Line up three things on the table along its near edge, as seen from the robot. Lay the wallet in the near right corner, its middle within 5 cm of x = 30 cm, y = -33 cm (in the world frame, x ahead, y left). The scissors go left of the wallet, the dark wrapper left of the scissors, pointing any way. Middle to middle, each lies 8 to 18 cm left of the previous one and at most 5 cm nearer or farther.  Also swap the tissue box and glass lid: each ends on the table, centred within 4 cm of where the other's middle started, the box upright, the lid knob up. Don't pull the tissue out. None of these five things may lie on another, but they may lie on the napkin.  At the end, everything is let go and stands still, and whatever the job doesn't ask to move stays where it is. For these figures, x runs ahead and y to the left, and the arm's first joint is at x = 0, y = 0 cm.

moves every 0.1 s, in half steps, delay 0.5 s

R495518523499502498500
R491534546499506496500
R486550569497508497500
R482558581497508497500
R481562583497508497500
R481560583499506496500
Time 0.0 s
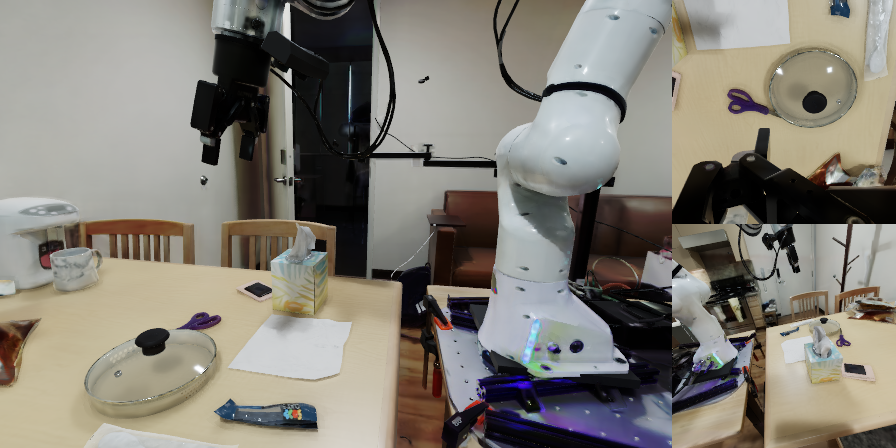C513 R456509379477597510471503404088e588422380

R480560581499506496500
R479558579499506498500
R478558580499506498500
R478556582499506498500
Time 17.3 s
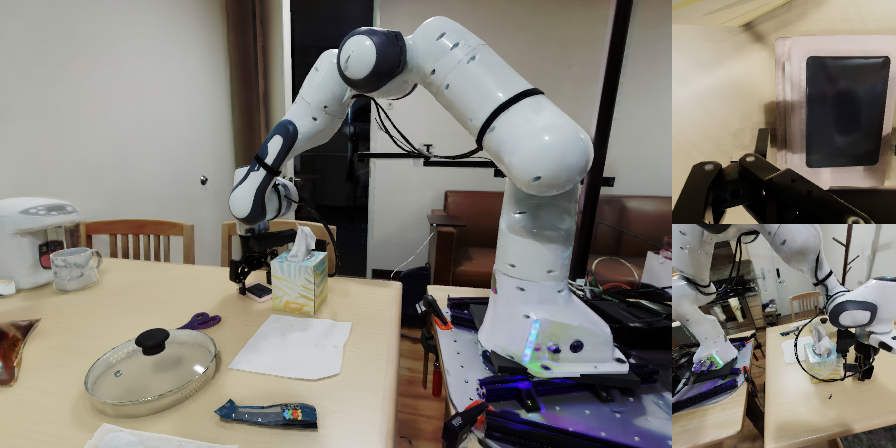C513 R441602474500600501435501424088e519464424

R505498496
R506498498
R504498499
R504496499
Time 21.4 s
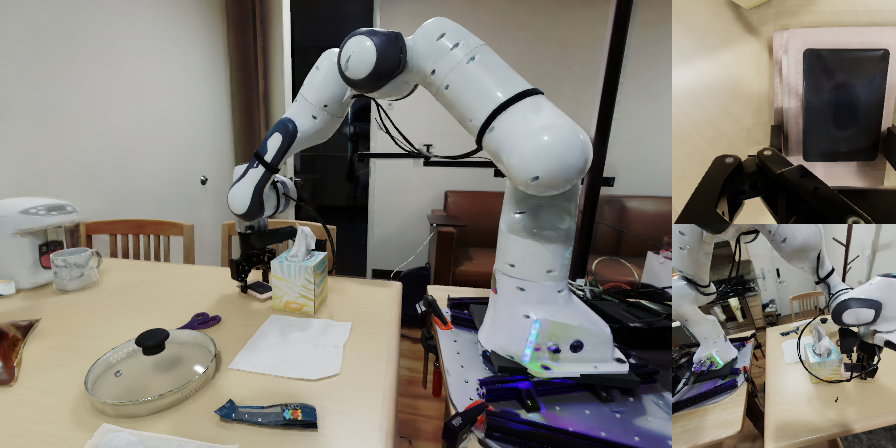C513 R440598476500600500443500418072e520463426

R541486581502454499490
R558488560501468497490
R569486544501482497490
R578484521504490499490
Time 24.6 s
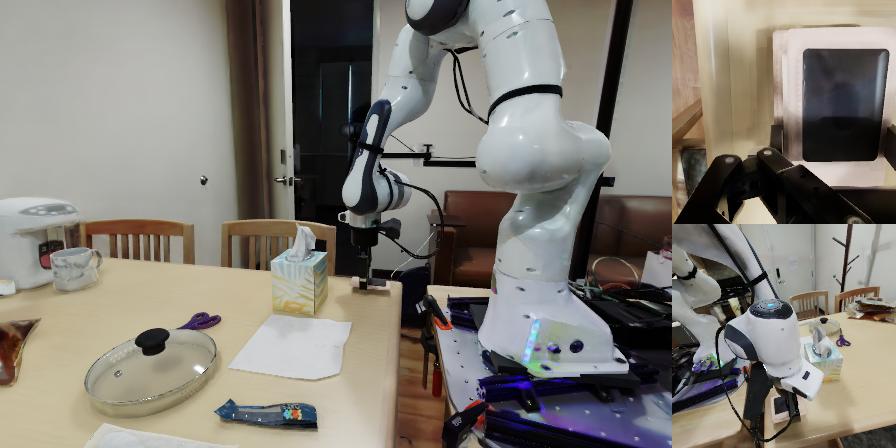C513 R518598476501600498483498402072e554438429

R487508534507498502490
R484502533507498502490
R484500533507498502490
R484500533507498502490
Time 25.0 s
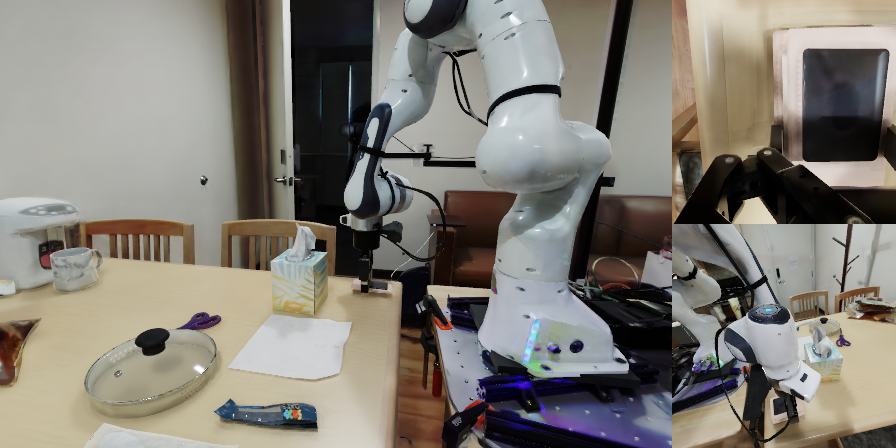C513 R519600475501600497482497402072e554439430

R484500533505498502490
R484500533505498502490
R485500531
R489502527
R493502517
R496500508
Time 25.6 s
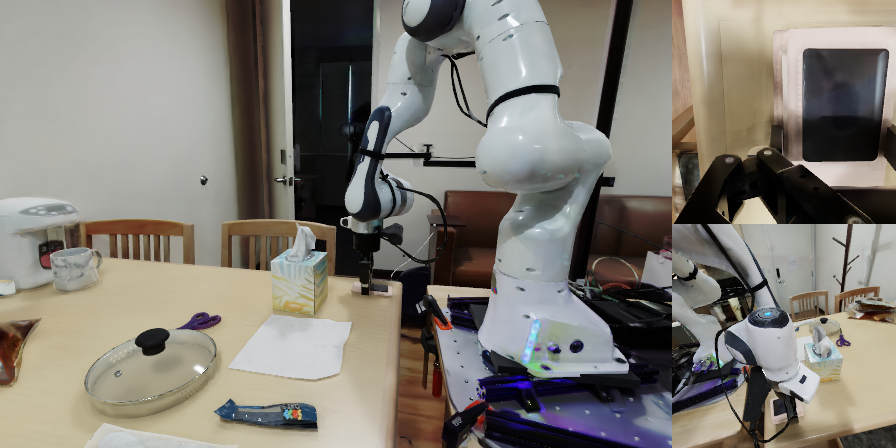C513 R519601476500600498483498401072e553440431

hold
hold
hold
hold
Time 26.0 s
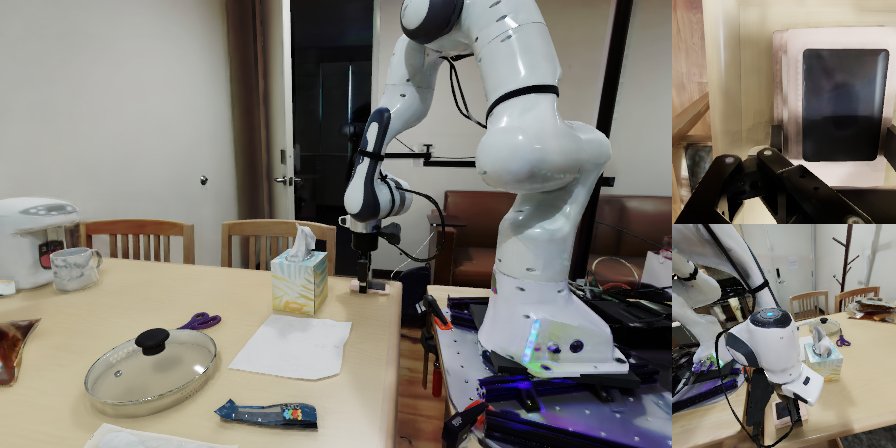C513 R517601479499600500484500401072e553440432

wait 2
R501500496
R501500496
R501500496
R501500496
R501498496499500498516
R501498496499500498516
R501496496499500498516
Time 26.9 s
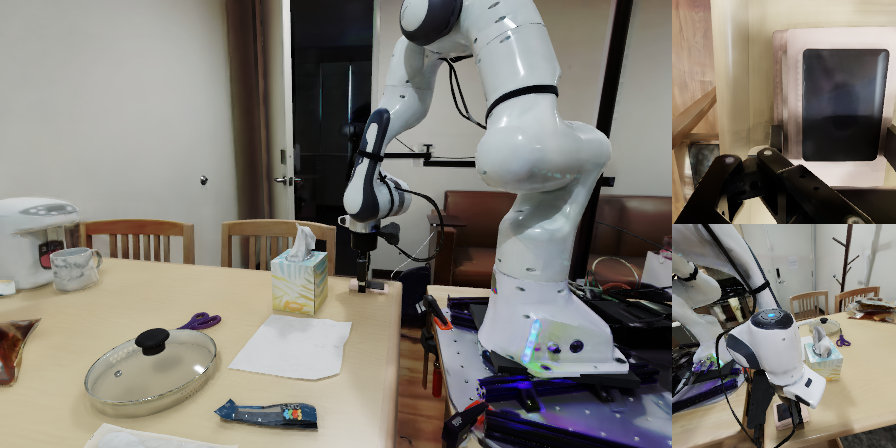C513 R517601480499600500484500401072e553441432

R501492497499500498510
R499462498
R500434500
R494416483
R489406468503498501500
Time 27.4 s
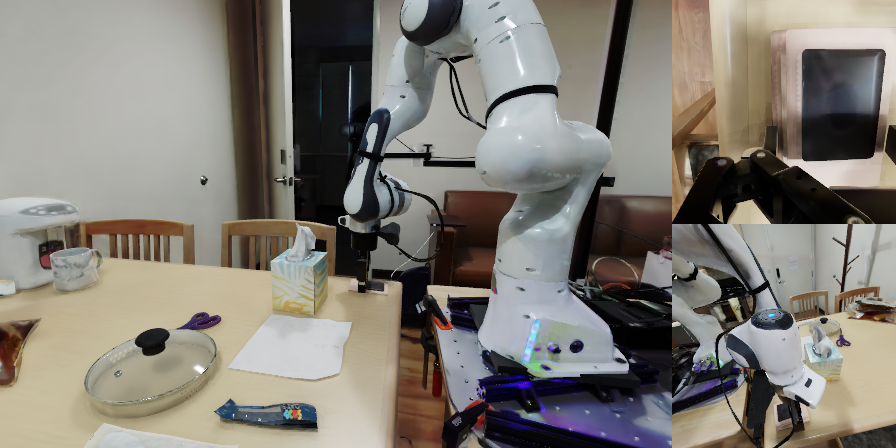C513 R517602480499600500483500401087e553441432

R484420438
R482436415
R482454400
R480462395500498500500
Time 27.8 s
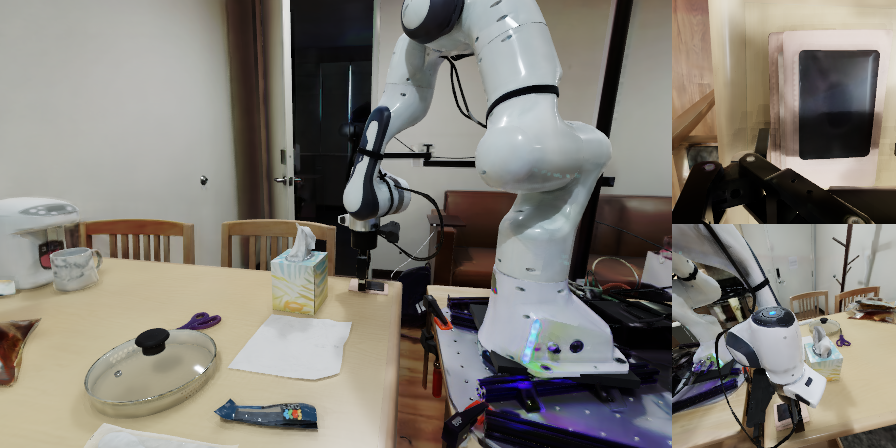C513 R517598480500600499483499401088e554438430

R478468395
R477470400
R476472402
R477472404503500501500
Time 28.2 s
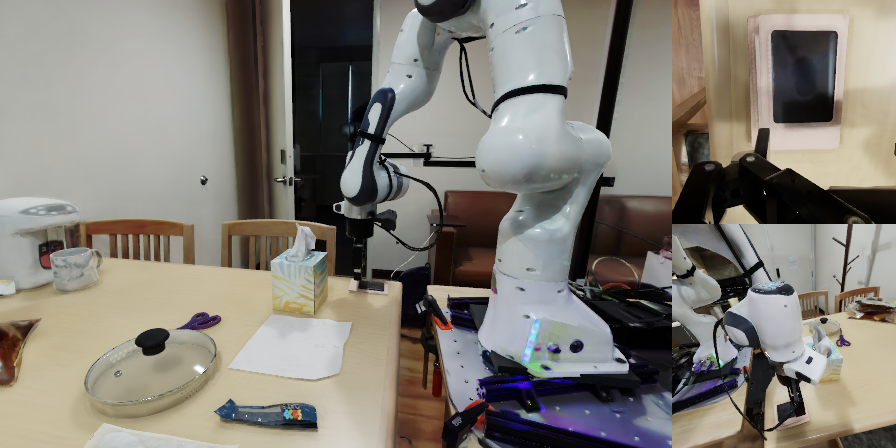C513 R513590472500600500484500401088e556433422

R475474405
R475474405503498503500
R473476406
R473476406504498505500
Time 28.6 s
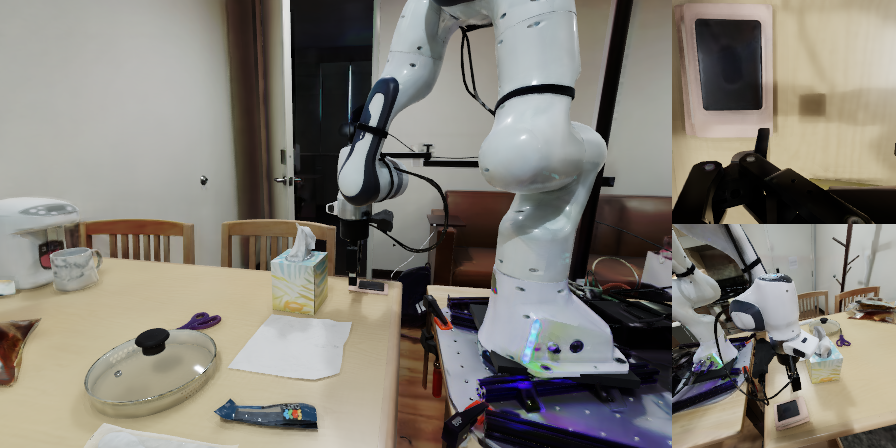C513 R508588458501600499486499401088e556430415

R473478408504500505500
R473478408504500505500
R472478408504500505500
R472478408504500505500
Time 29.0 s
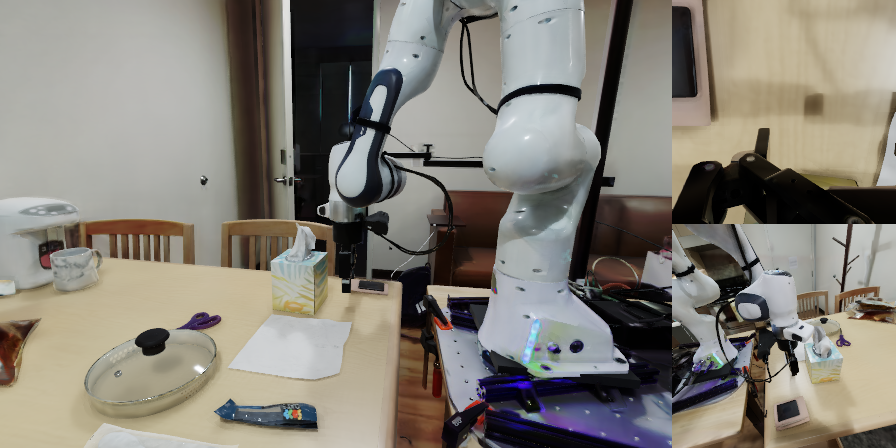C513 R504587444502600498487498401088e556428409

R472478408505500507500
R472480410504500505500
R472480410504500505500
R472480410504500505500
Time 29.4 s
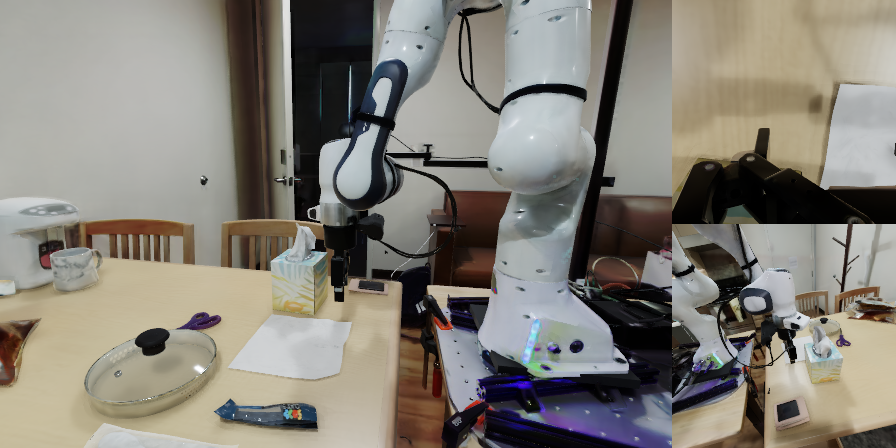C513 R499586430502600498488499401088e556427403

R473480412502500506500
R475480411
R475482411
R473482412503500503500
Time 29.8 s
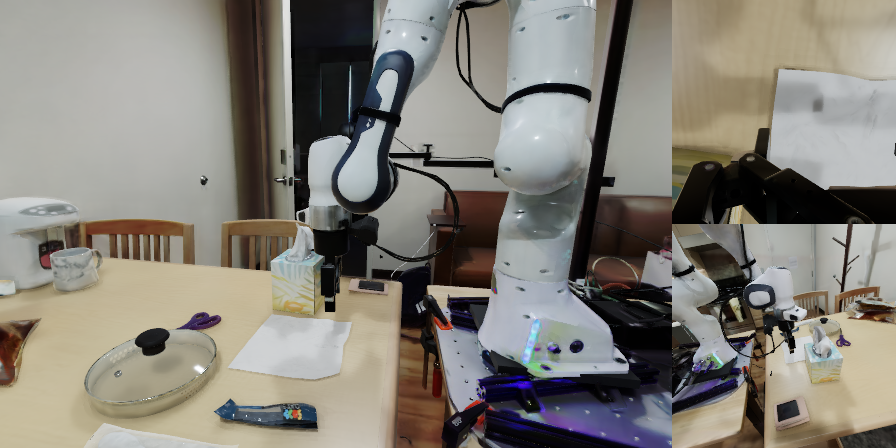C513 R494585417502600499489499401088e555426399

R470482411
R467480412
R467482412503498501500
R467484414
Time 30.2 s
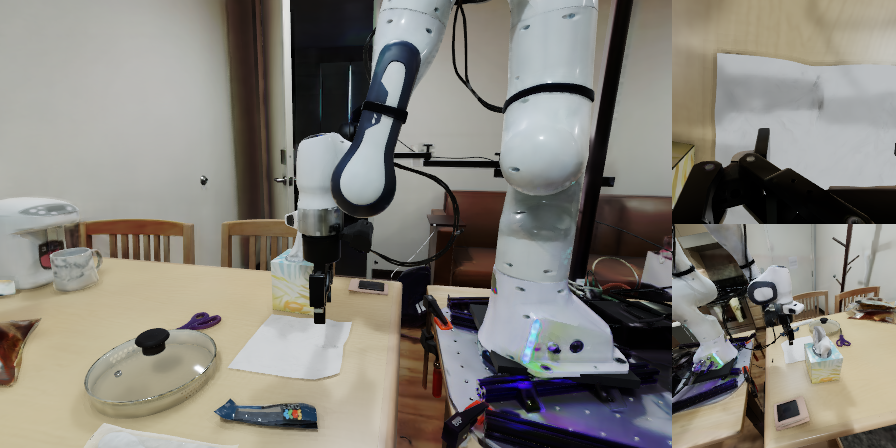C513 R490584403501600499489499401088e554426395

R467486412
R467488412500498500500
R467492414
R471494423
